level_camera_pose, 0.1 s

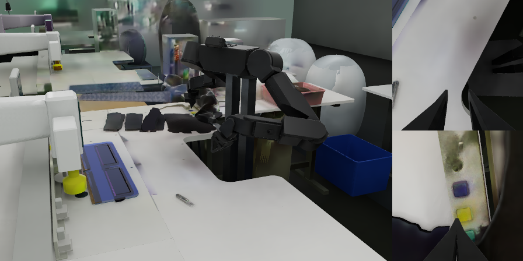R -32 749 2514, -6 93 36, 98 0 19, 0. L 83 661 1572, -46 84 28, 66 11 75, 30. Base. Camera 794, 0 34 94, 100 0 0
R492687878494593536598500519000 L521665643454584528566511575030 B500500500

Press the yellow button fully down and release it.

R493680878494593536598499519000
